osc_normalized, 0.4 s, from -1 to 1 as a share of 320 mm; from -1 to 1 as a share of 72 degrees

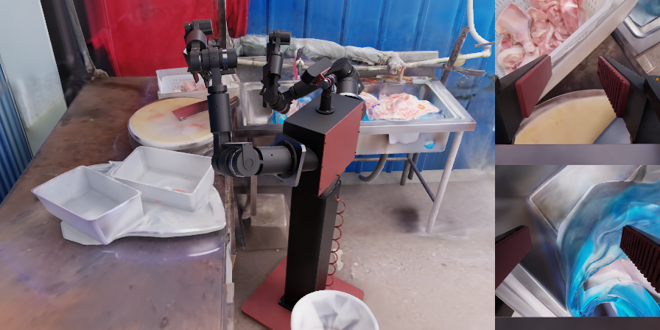R 443 -420 -30, -2 1 -100, 3 -100 -1, 86. L 583 -56 185, 27 -47 -84, -96 -12 -25, 49. Camera -680 1331 1002, 48 -67 -56, -81 -59 0

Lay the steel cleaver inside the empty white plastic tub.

[0.000, 0.000, 0.000, 0.000, 0.000, 0.000, -1.00, -0.196, 0.170, 0.073, 0.084, 0.002, -0.253, -0.17]
